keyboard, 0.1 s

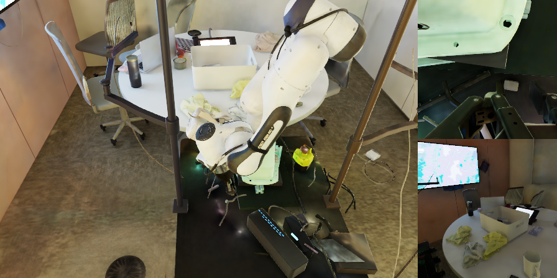R 92 907 788, 31 94 17, 12 14 -98, 35. Camera 955, 0 64 76, 100 0 0

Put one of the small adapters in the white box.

-
